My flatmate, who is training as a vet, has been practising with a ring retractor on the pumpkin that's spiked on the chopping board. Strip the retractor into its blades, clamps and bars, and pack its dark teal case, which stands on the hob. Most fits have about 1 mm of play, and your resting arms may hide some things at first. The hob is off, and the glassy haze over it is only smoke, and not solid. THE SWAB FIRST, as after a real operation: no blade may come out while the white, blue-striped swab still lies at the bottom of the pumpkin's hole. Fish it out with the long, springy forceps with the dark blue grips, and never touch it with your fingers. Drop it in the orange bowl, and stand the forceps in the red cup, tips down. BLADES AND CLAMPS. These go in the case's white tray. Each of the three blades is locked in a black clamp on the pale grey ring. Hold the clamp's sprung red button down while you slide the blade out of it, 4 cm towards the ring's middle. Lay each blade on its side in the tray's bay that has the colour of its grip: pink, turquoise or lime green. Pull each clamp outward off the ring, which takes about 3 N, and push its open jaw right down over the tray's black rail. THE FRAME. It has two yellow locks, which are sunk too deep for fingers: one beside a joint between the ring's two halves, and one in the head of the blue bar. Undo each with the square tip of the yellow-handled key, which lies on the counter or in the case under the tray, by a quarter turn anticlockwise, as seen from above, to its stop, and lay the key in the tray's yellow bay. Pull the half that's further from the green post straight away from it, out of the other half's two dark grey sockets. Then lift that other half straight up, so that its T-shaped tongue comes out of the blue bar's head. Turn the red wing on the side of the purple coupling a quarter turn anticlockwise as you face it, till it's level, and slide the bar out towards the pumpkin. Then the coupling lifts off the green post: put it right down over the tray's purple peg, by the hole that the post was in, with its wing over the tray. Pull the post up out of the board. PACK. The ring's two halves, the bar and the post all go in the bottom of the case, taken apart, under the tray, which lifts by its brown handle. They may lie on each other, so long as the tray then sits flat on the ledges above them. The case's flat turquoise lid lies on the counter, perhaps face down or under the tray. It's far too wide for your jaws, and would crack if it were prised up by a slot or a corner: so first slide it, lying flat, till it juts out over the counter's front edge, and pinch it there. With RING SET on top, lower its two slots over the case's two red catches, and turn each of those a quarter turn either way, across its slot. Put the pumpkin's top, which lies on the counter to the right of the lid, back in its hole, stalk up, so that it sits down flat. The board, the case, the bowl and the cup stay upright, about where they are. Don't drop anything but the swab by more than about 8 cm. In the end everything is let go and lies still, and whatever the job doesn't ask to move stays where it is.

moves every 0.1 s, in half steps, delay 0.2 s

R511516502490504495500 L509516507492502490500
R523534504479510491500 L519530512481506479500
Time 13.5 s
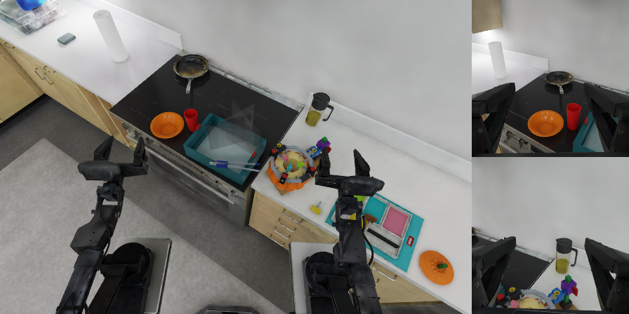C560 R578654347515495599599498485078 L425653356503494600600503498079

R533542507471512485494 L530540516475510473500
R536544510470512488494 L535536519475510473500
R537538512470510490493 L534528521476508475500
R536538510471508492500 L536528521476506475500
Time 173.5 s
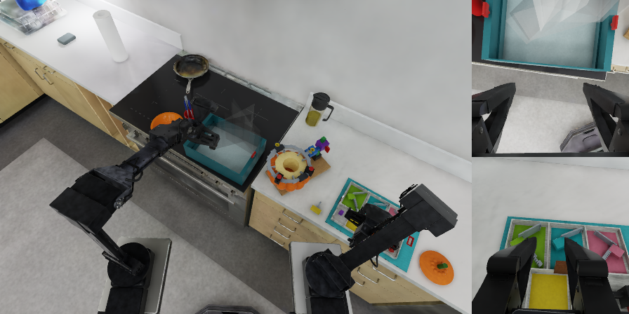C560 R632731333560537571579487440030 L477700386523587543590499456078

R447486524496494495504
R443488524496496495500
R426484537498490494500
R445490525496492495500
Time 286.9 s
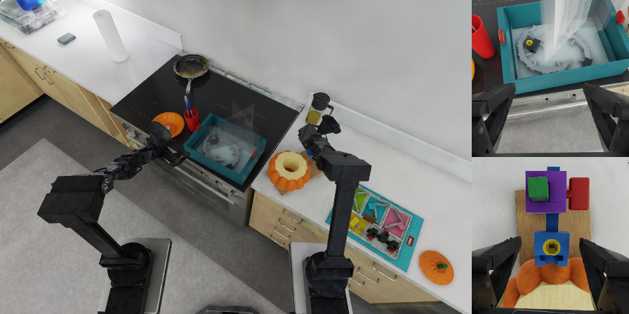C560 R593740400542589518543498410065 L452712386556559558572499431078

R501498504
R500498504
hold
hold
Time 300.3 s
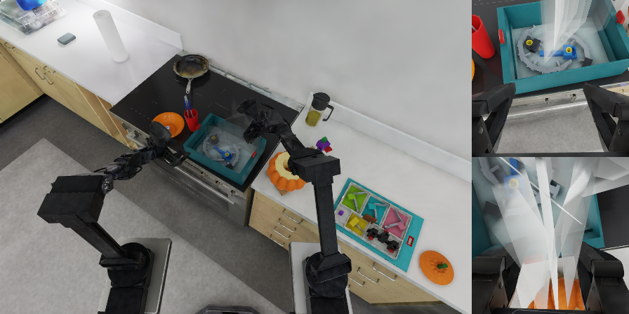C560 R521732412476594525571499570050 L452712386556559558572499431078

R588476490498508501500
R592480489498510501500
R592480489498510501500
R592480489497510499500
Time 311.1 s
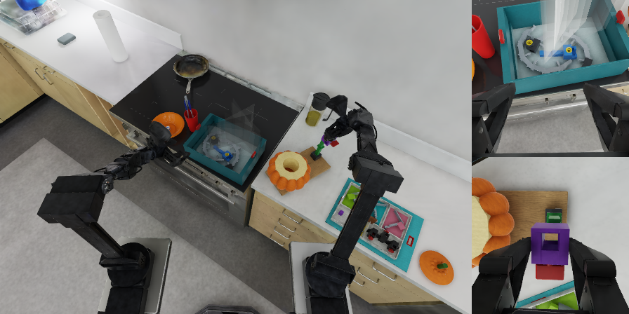C560 R602723405485594531586497551040 L452712386556559558572499431078

R514542418494482502490
R511542417494484502490
R513542416496484501490
R513542416497486503490
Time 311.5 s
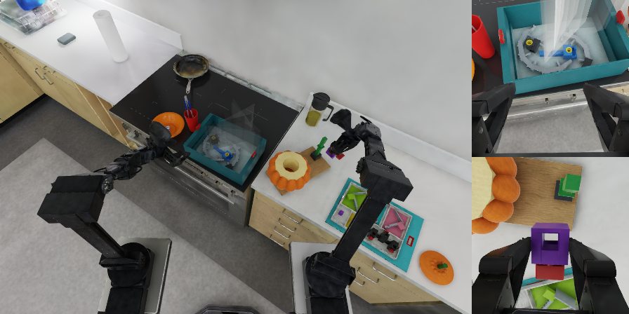C560 R605728392482594528579497561040 L452712386556559558572499431078

R512544414495486504490
R512546412495488504490
R510544413495488504490
R509546411495488504490
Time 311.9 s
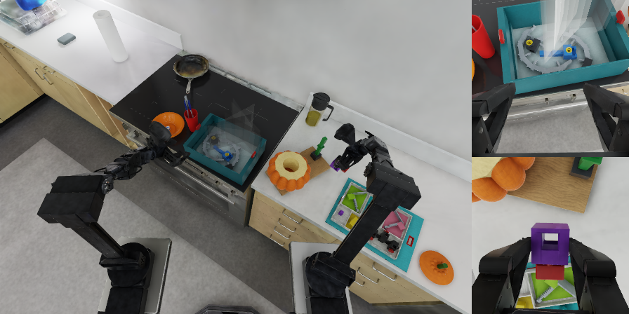C560 R608733381480594526573497568040 L452712386556559558572499431078

R509546411495488504490
R508546414498490505490
R507546412498492505490
R505548411496492506490
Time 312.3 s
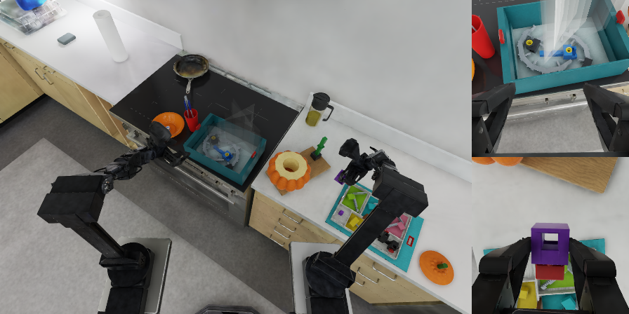C560 R612739366478594525566496575040 L452712386556559558572499431078

R505548411496492506490
R502548409496494506490
R501546414497496508490
R499544423497496508490
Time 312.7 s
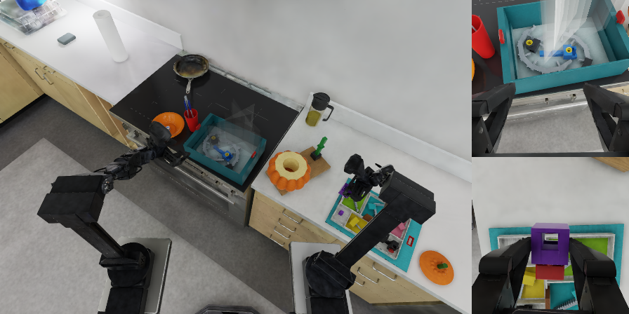C560 R615744353477594525562494579040 L452712386556559558572499431078

R492540434497498508490
R484546453494498507490
R478552465493500509490
R476550471493498509490
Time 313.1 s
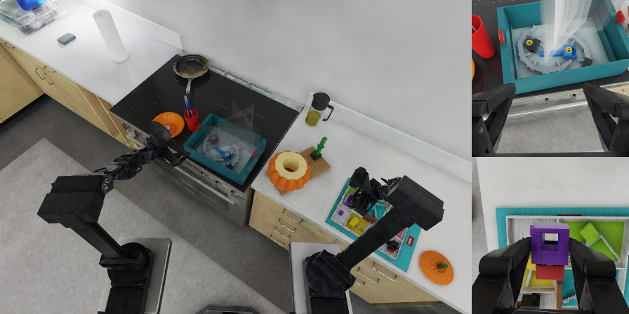C560 R619748344477594526560492580040 L452712386556559558572499431078

R477546472493500509490
R477542472493500509490
R475542473493500509490
R477540474495500508490
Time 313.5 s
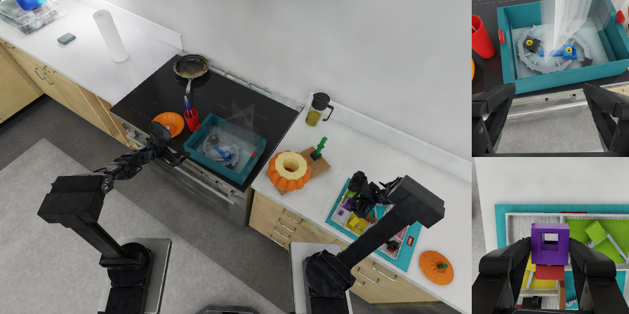C560 R619752343477594526559492580040 L452712386556559558572499431078

R477540474495500508490
R475536473493500509490
R473530474493500509490
R474524476493500509490
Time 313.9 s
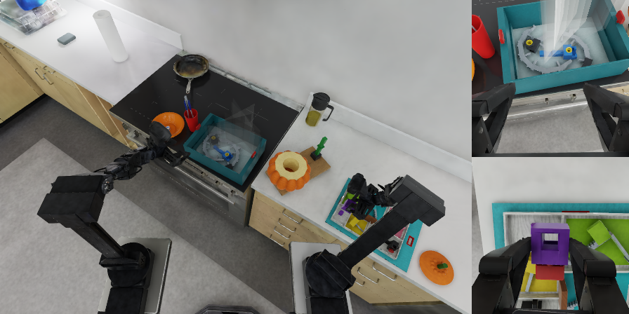C560 R619756342478594526559492580040 L452712386556559558572499431078

R474524476493498509490
R474524476493498509490
R474524476493498509490
R480516482494500507490
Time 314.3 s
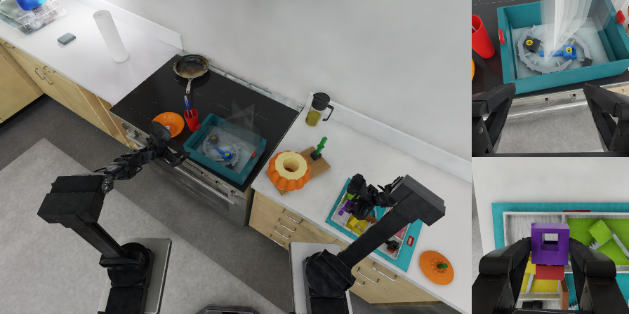C560 R619757341477594526560493580040 L452712386556559558572499431078

R488508490
R493504494
R497502497
hold
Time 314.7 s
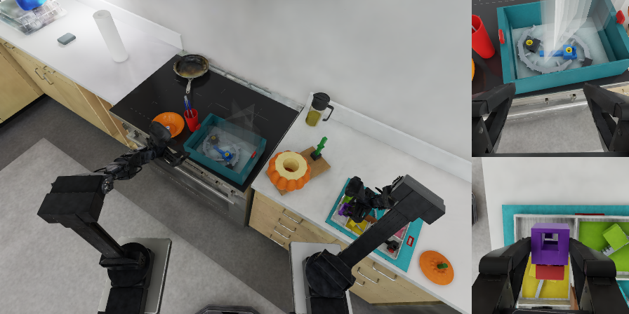C560 R617759339475594523559496580040 L452712386556559558572499431078

hold
hold
hold
R501506497495498493490
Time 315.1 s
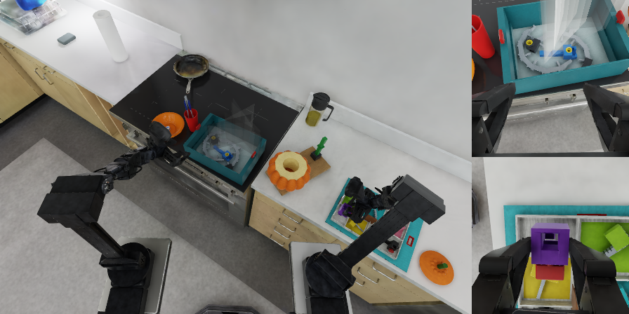C560 R616759339474594523559497580040 L452712386556559558572499431078

R501512497491498488490
R499516498492498490490
R495516504498496494490
R497518503
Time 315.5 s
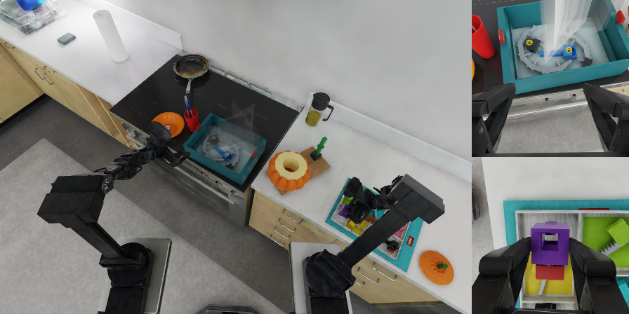C560 R617760338477595521560497580040 L452712386556559558572499431078

R498518501
R500514500
R501512502
R501514502
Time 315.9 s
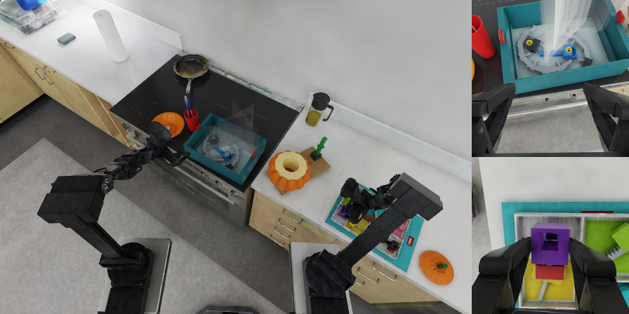C560 R616763338479596519560497580040 L452712386556559558572499431078

R499516503
R499516503
R501514504
R502508506
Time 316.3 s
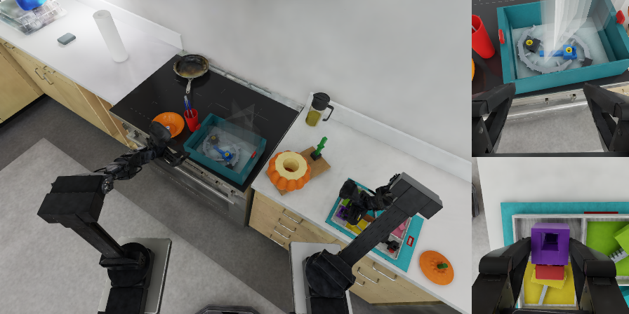C560 R616766338479596519560498580040 L452712386556559558572499431078

R502504506
R502504506
R502504506
R502504506
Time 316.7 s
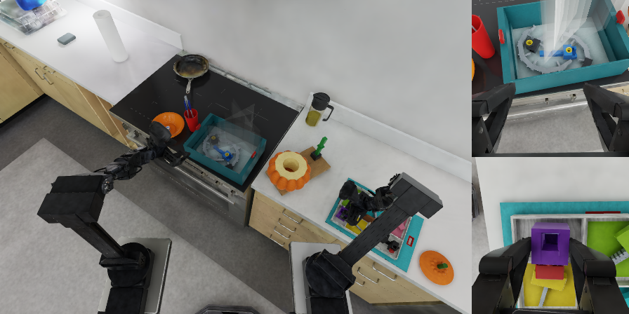C560 R616767337478596519560498580040 L452712386556559558572499431078

R501504504
R501504504
R501504504
R501504504
R502502506
R502502506
R502502506
R502502506
R502502506
R502502506
R502502506500496500514
R502502506500496500513
R502500506499498498509
R502498506
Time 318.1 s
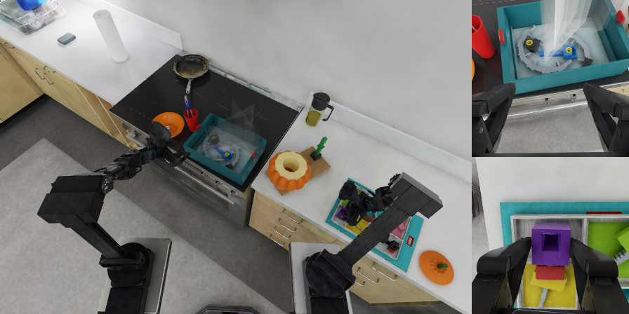C560 R616767337478596519560498580042 L452712386556559558572499431078

R502498506
R501498504
R501470502
R501442502
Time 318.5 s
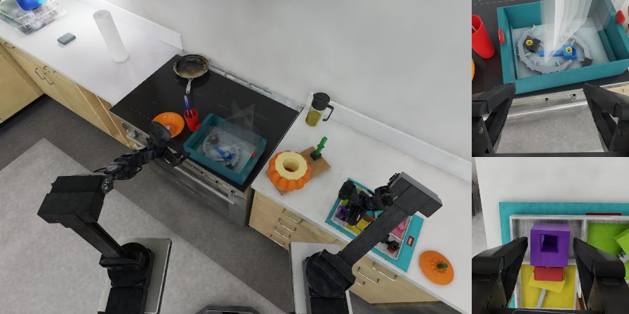C560 R616767338478596518559498581051 L452712386556559558572499431078

R495418527508506505500
R485412551516512513500
R481430569522516517500
R486448580524518519500
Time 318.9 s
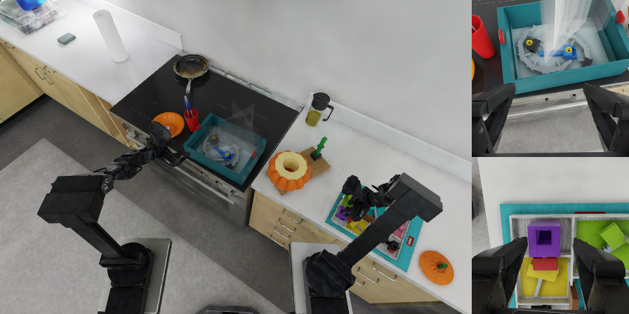C560 R616758341477595521561497579051 L452712386556559558572499431078

R488466569522514517500
R490468570522514517500
R488470575524516519500
R488474564520512518500
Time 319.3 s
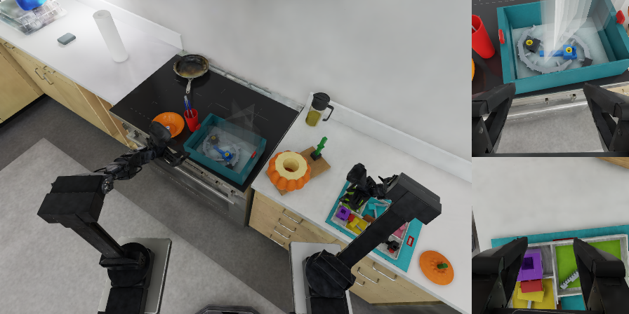C560 R614750351471589534568494573051 L452712386556559558572499431078

R489474566522512517496
R487472573525514520500
R489476562520512518500
R488474564522510519500
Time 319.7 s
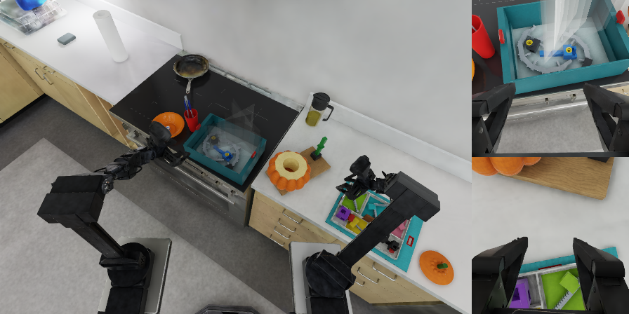C560 R612744364464579549575493566049 L452712386556559558572499431078

R487470573525512520500
R490474564522510517500
R490472568522510517500
R490468574527512520500
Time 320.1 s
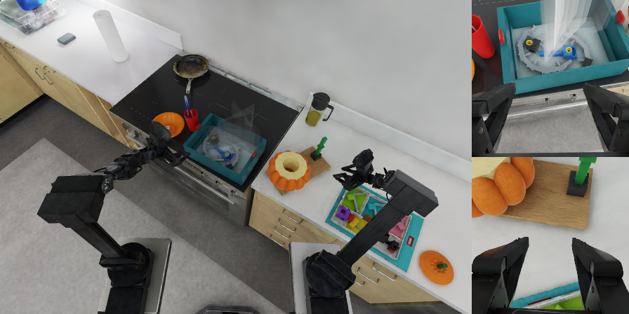C560 R610740375460568562580494559048 L452712386556559558572499431078

R490472564523510517500
R491472566523510517495
R491470567525510516495
R490470564523508517500
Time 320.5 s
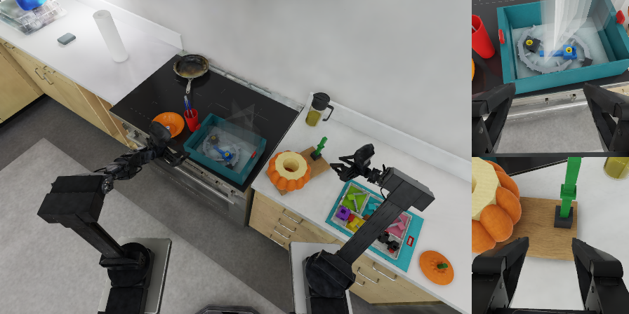C560 R609736385457556571584495554048 L452712386556559558572499431078

R491476555519506512500
R491484548514504508500
R492488540511504507500
R493490533510502505500
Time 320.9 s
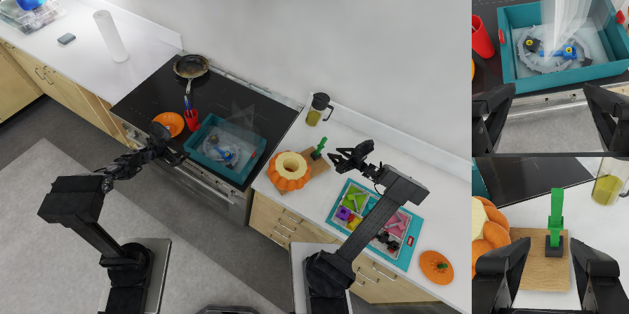C560 R607732395457543579587497549044 L452712386556559558572499431078

R497490527508502503500
R498490522507502502500
R497490520507502502500
R495490521507502502500
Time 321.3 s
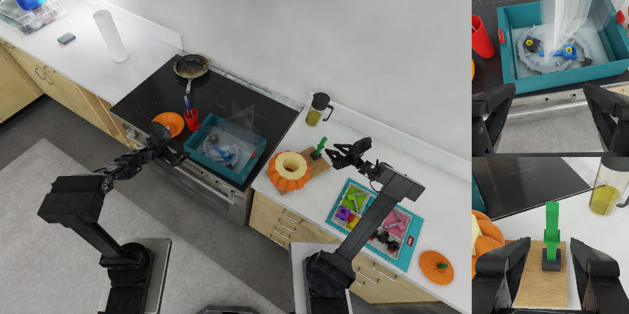C560 R606732400456538582588498548044 L452712386556559558572499431078

R496490523507502502500
R498492518507500502500
R502492510
R502490506
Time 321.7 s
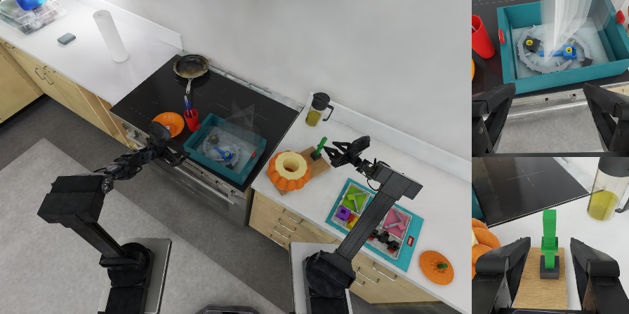C560 R605732403457535583588498547044 L452712386556559558572499431078

R501490504
R504490505
R504490505
R503490503
R503494501
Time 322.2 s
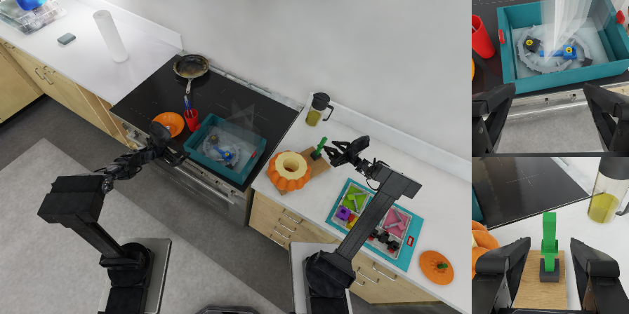C560 R604732404456534583588498547044 L452712386556559558572499431078

R503496501
R503494501
hold
hold
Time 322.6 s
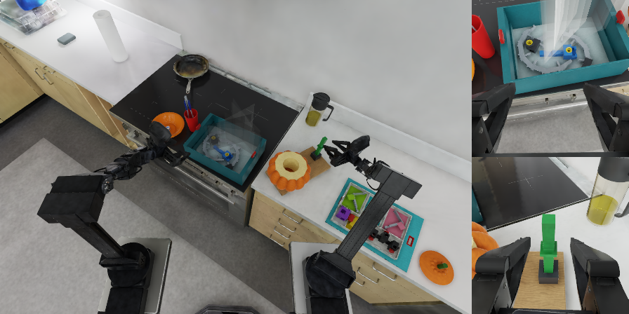C560 R604731404456533584588497547044 L452712386556559558572499431078

hold
hold
R501496502
R501496502
hold
R503496501
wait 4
R493506511
R486508518
R483512522
R479520517
R483524513
R485524512
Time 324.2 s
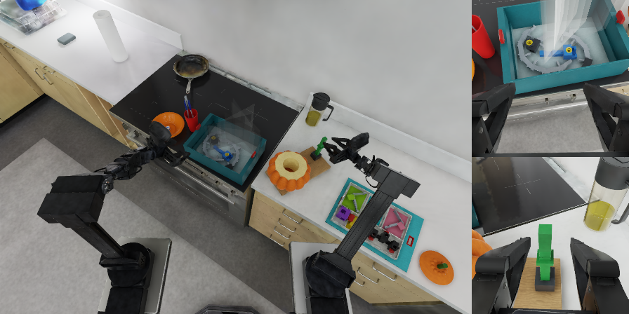C560 R604729407457532584588496547044 L452712386556559558572499431078

R487524511494500502500
R485522512494500502500
R486522508
R488520502
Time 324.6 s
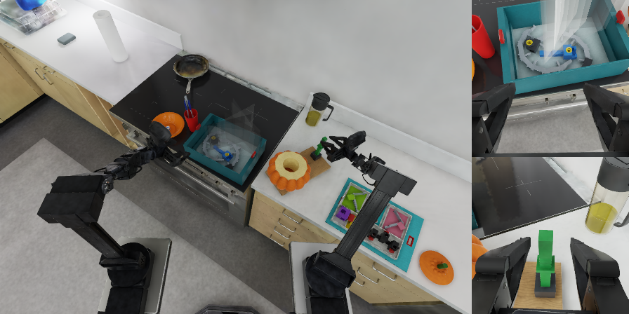C560 R602730410457532584588496547044 L452712386556559558572499431078

R494518500
R495518498
R495516498
R495518498
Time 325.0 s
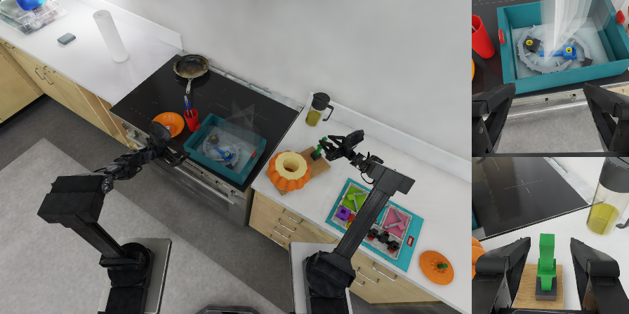C560 R601731411457533584588496547044 L452712386556559558572499431078

R495514498
R497508499
hold
hold
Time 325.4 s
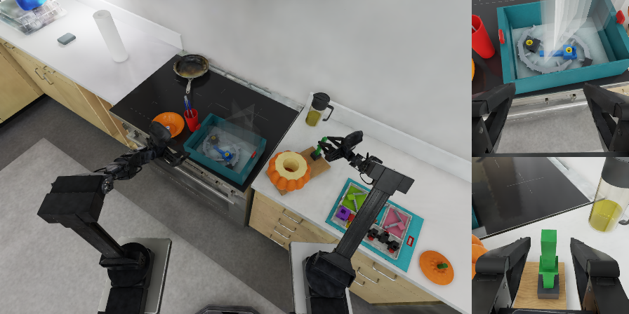C560 R601733411457534584588497547044 L452712386556559558572499431078

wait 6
R500500500500500500460
R502500499500500500460
R500500500500500500470
R502500499500500500485
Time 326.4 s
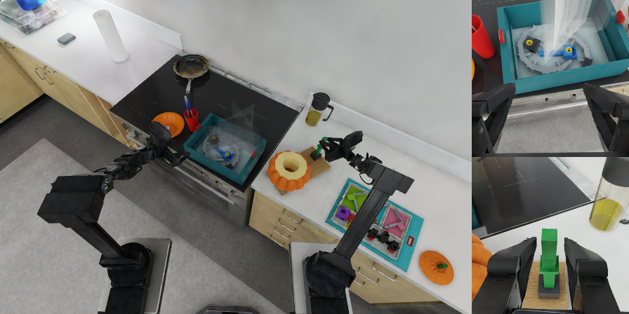C560 R600733411457534583588498547023 L452712386556559558572499431078

R502500499500500500485
R502500499500500500485
R502486499
R502474499
R502452499
R502434499
R502418499
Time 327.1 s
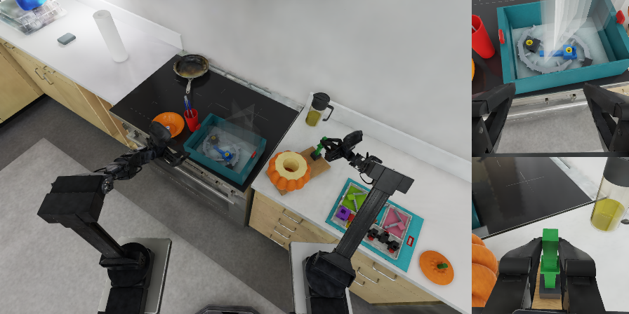C560 R600732411456535583588498547016 L452712386556559558572499431078

R501420497
R501424497
R499430496
R496446495499490487490
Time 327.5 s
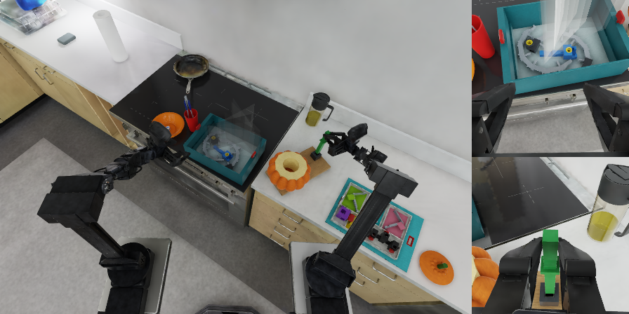C560 R600721411456534583588498547016 L452712386556559558572499431078

R495464491497480475490
R489474493497474469490
R484472497496472467490
R473474497495470465490
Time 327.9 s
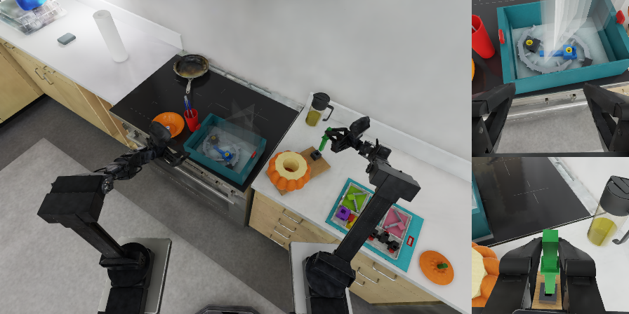C560 R599715410453539579584492554016 L452712386556559558572499431078

R464474496495468465490
R457476495494468466490
R455478494494470466490
R452482492494470466490
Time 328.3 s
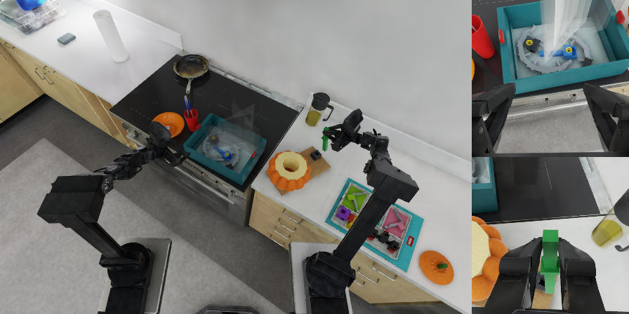C560 R594714409449553567570480569016 L452712386556559558572499431078

R450484491496470467490
R448486492496470467490
R446486493494470468490
R441488492496470467490
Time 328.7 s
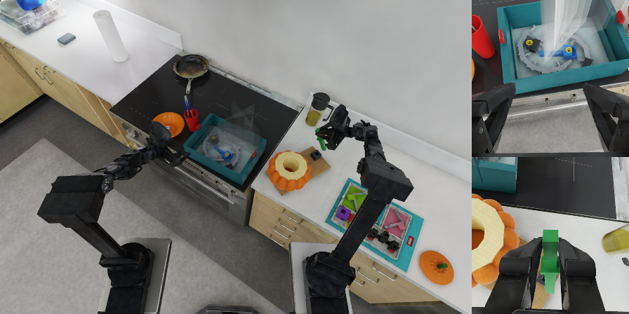C560 R585714406448566554551473582016 L452712386556559558572499431078

R437490492496468467490
R436492490496468467490
R436494490496468467490
R433496491499468468490
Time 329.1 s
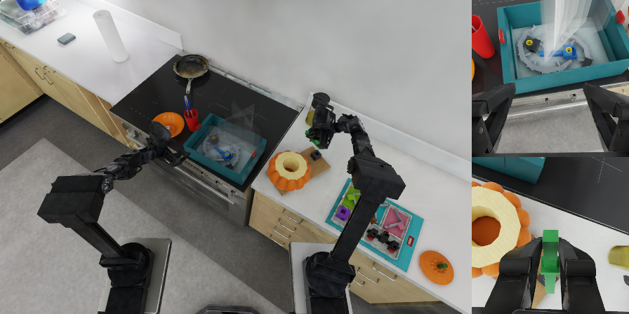C560 R575715404452577542531470590016 L452712386556559558572499431078

R432498490499468468490
R432498490499468470490
R430500490499468470490
R431502492501468470490
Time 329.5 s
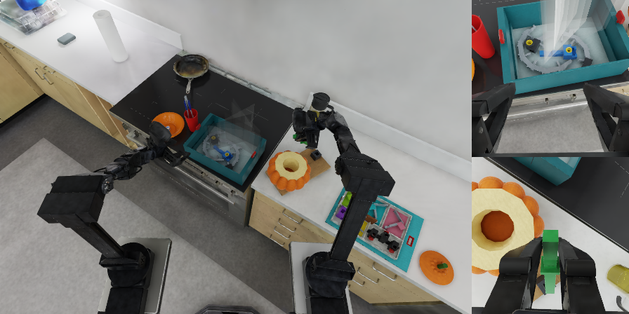C560 R561718400462588528503471596016 L452712386556559558572499431078

R428504491501468470490
R427508489504466471490
R427512487502466471490
R426518490504466471490
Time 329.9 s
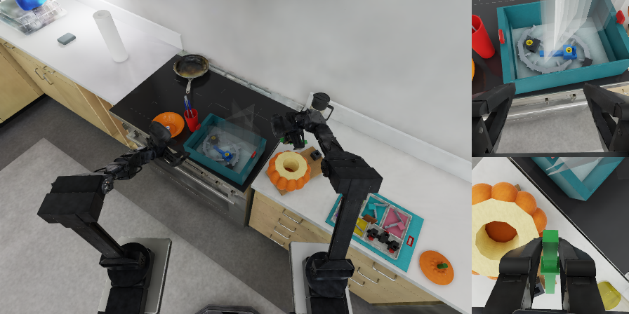C560 R549721397474594521479474594016 L452712386556559558572499431078

R426524490504466471490
R423526489504466471490
R423526489504466471490
R450518493504478481490
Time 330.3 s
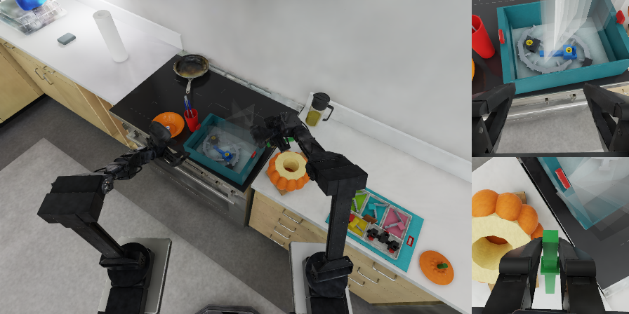C560 R537724394485597517458478588016 L452712386556559558572499431078

R450520493504478483490
R447522495507474478490
R458518497504480483490
R441520492506476483490
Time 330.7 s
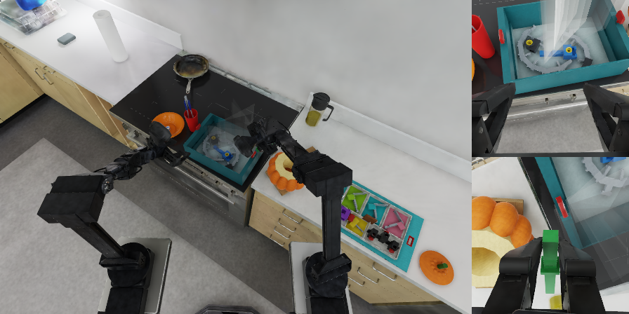C560 R526729391497598517440485578016 L452712386556559558572499431078

R438524494507472480490
R454520496507478485490
R443520492507478485490
R448522494509478484490
